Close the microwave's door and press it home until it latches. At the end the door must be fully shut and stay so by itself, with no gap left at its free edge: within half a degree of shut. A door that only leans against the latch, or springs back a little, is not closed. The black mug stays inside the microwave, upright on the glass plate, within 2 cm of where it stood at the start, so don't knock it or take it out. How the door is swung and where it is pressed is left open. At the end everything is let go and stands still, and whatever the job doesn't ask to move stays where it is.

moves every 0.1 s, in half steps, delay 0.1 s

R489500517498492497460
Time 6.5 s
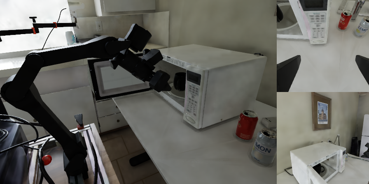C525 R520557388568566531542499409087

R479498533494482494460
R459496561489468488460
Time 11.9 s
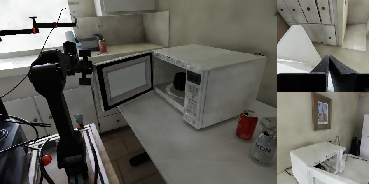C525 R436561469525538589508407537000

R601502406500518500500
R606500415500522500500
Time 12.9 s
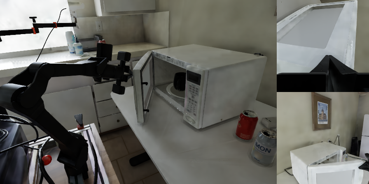C525 R494561434562538569524407529000

R634496481499526498500
R623496493502520499500
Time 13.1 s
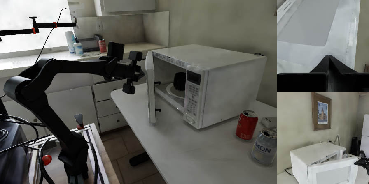C525 R508561431568538563527408527000

R613496499502516499500
R595496506500512500500
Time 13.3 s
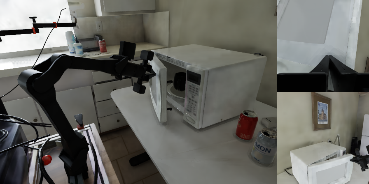C525 R520561430573538558529407524000

R583496509500510500500
R567496511500506500500
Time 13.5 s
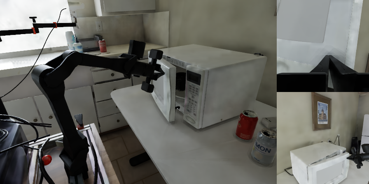C525 R530560431575538554530407523000

R555498511500504500500
R543498510
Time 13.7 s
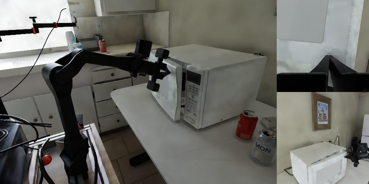C525 R536560432576538553530407522000

R536496507500504500500
R526498507
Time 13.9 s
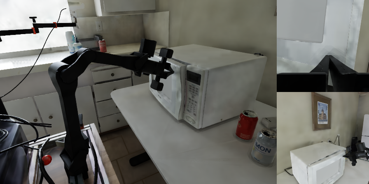C525 R540560433576538552531408522000

R522498507
R517498508
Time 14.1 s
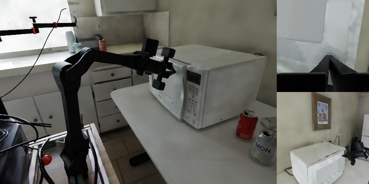C525 R542560434577539551532408522000

R515498504
R513500506501502497500
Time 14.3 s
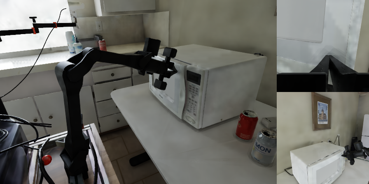C525 R544560434577539551532408522000

R511498505
R508498504
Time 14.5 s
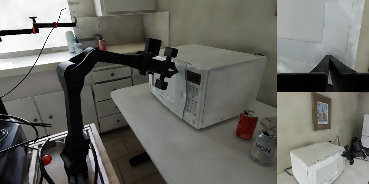C525 R545560434577538551531407522000

R509500503
R507500503
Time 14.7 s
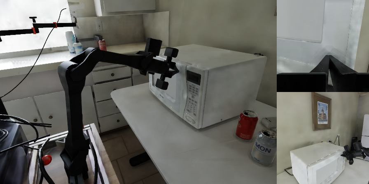C525 R546560435578538550531407522000

hold
hold
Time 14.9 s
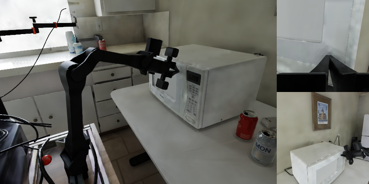C525 R546560435578538550531407522000

hold
R483498489
R464500478
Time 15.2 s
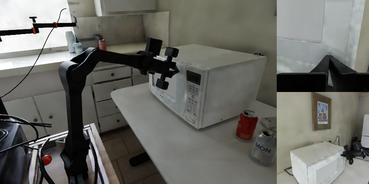C525 R546560435578538551531407522000

R442500464498500501540
R431500455498500501540
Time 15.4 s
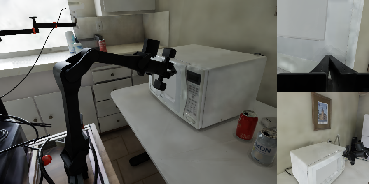C525 R542560432578538551531407522004

R423500450500500500540
R422500448500500500540
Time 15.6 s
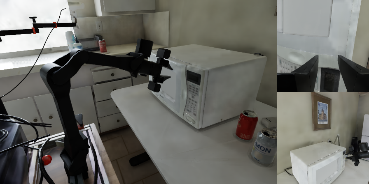C525 R534560427577538551531408522039

R433500458500500500538
R445500465500500500526
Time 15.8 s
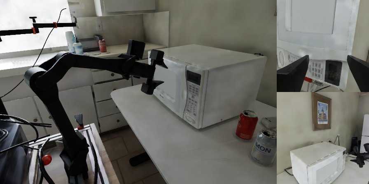C525 R527560422578538551531407522071

R463502477
R476500485
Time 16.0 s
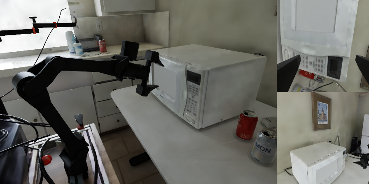C525 R522559419578538551531407522087

R489500495
hold
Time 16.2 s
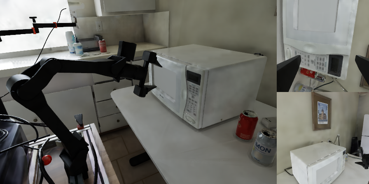C525 R520559417578538551531407522086

hold
hold
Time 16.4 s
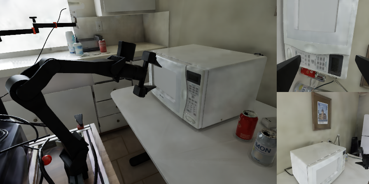C525 R520559417578538551531407522086

hold
hold
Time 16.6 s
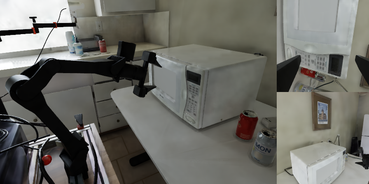C525 R520559417578538551531407522086

hold
hold
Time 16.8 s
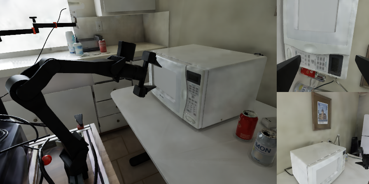C525 R520559417578538551531407522086

hold
hold
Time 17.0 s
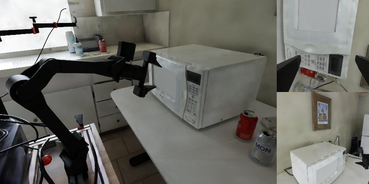C525 R520559417578538551531407522086

hold
hold
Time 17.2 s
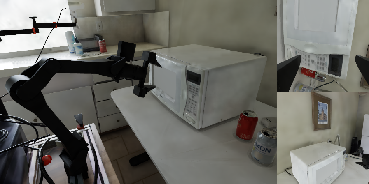C525 R520559417578538551531407522086

hold
hold
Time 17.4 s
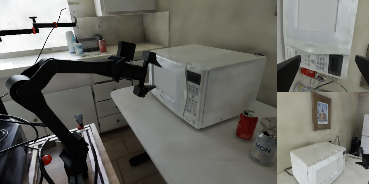C525 R520559417578538551531407522086

done
